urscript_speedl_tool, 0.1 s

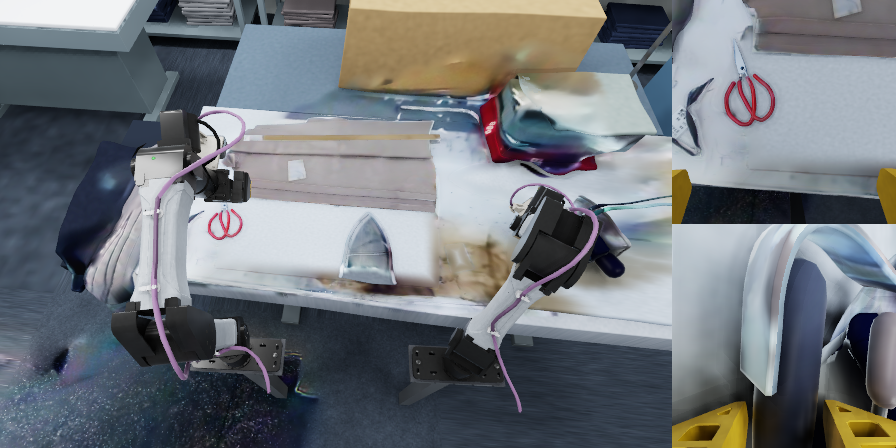R 581 896 482, 73 64 23, 60 -76 23, 33. L -251 654 463, 2 89 46, 100 0 -5, 92. Camera 926, 0 87 50, 100 0 0

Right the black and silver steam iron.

speedl(in_tool([0.001, 0.009, 0.004, 0.02, 0.00, -0.01]), a=5) # right
rq_move(123) # right
speedl(in_tool([0.000, 0.000, 0.000, 0.00, 0.00, 0.00]), a=5) # left
rq_move(0) # left
